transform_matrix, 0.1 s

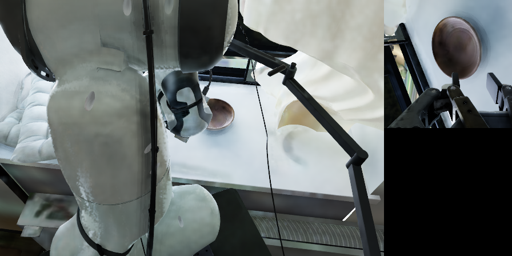R 411 -254 152, 34 -59 -73, -36 64 -68, 40. Camera -186 -10 849, 59 -24 -77, -38 -93 0
matrix: -0.871 -0.357 0.337 0.411 -0.491 0.639 -0.592 -0.254 -0.004 -0.681 -0.732 0.152; gripper: 0.040

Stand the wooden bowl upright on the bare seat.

matrix: -0.873 -0.356 0.334 0.411 -0.488 0.633 -0.601 -0.256 0.002 -0.687 -0.727 0.152; gripper: 0.039
